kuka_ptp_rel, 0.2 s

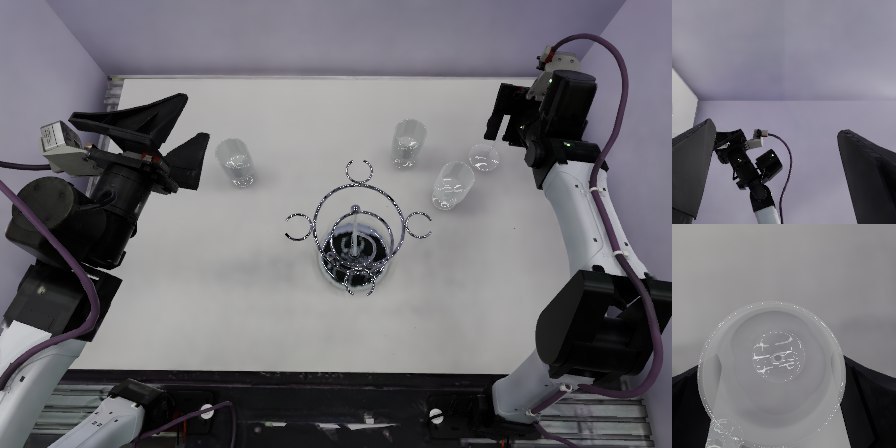R joints -8 110 90 -15 -1 1, 537 -368 168, 81 -8 -58, -12 -99 -3, 78. L joints -17 63 62 1 -2 -90, 371 166 403, 97 -25 -1, 1 0 100, 85. Camera 71 -37 850, 35 2 -94, 2 -100 -1

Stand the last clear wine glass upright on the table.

R: PTP_REL {A1 -0.04, A2 0.23, A3 -1.19, A4 1.49, A5 -0.18, A6 -0.20}
R: GRIP(60.0)
L: GRIP(86.4)
